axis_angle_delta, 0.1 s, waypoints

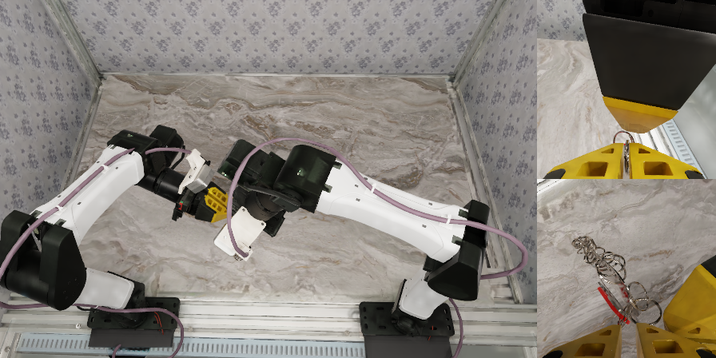R 137 51 244, 10 42 -90, 43 80 42, 8. L 152 81 243, -33 -91 -26, -94 28 20, 1. Camera -163 -17 925, 50 3 -87, 3 -100 -1

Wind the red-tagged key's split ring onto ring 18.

right position: -0.1 0.0 0.0; rotation: -0.32 0.86 -0.39 0.6; gripper: 0.0
left position: 0.0 0.0 -0.1; rotation: 0.53 -0.63 0.57 0.5; gripper: 0.0
